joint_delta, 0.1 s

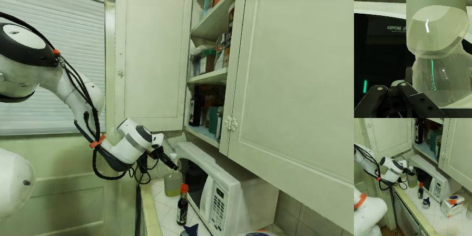R joints -94 -44 107 -135 -32 188 86, 630 141 185, 70 -26 -66, 34 94 -1, 64. Camera 134 -337 525, 71 69 -12, 70 -71 7

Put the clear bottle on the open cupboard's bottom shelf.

R597648395488470401410460
